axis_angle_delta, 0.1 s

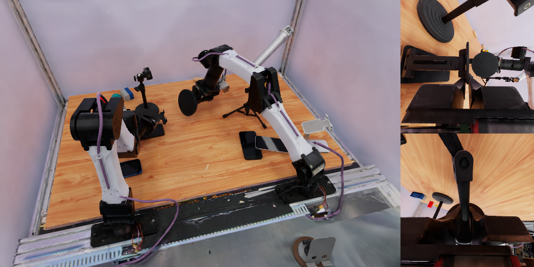R 478 -24 80, 10 34 -94, -91 -36 -22, 17. L 394 157 88, 89 -39 -23, 3 -47 88, 5. Camera -403 163 779, 69 -16 -70, -23 -97 0

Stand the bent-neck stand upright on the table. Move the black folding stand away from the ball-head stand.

right position: -0.3 -0.8 4.0; rotation: -0.15 -0.98 0.15 4.0; gripper: 0.0
left rotation: 0.43 0.76 -0.49 0.1; gripper: 0.0
